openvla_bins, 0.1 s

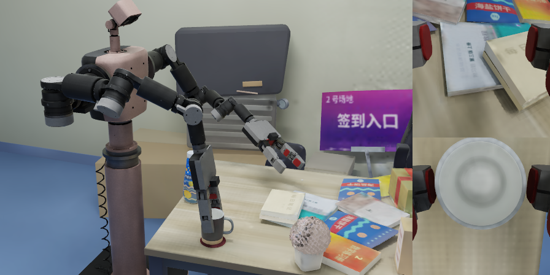R 25 293 1688, 17 94 29, -29 33 -90, 106. L 352 121 1980, 55 68 -49, -74 13 -66, 106. Camera 931, 0 -94 -34

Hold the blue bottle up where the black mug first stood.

127 120 125 128 128 128 255 128 128 128 128 128 128 255
